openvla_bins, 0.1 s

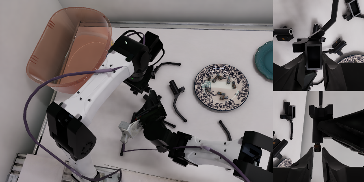R 55 18 764, -35 -70 62, -30 -54 -79, 14. L 17 -21 776, -10 20 98, 50 -84 22, 28. Camera 876, -16 -41 -90

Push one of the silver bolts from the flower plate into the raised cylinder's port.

128 128 128 128 129 128 0 128 128 128 128 128 128 0
